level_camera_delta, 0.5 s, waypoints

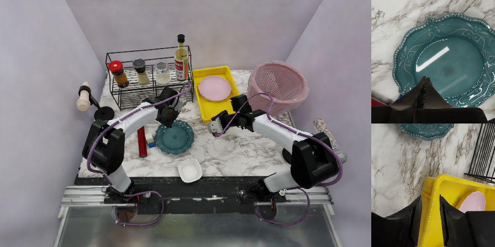R 139 751 439, -71 67 22, -36 -61 70, 28. L -79 777 436, 24 91 33, 81 0 -59, 0. Camera 852, 0 87 49, 100 0 0

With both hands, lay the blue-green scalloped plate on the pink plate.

R432524393525448526499 L500500500
